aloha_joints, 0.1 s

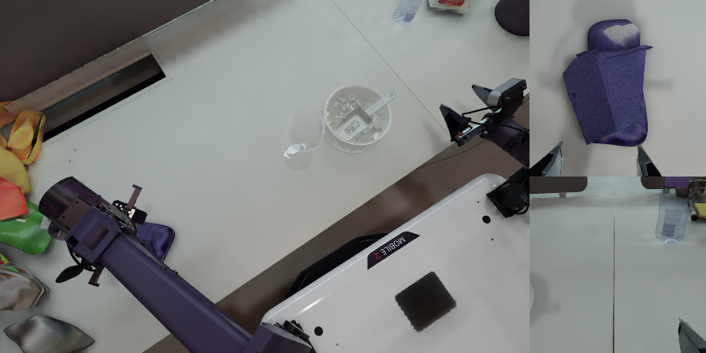R joints 4 1 1 -12 2 3, 238 -291 113, 97 4 -25, 3 -100 -5, 92. L joints 24 95 86 -61 -5 -14, 340 470 149, 23 22 -95, 63 -77 -3, 44. Camera 135 279 799, 24 -15 -96, -51 -86 0
[0.418, 1.655, 1.496, -1.062, -0.095, -0.242, 0.48, 0.067, 0.019, 0.012, -0.217, 0.031, 0.046, 1.00]

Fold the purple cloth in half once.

[0.444, 1.629, 1.496, -1.068, -0.060, -0.217, 0.49, 0.067, 0.019, 0.012, -0.217, 0.031, 0.046, 1.00]
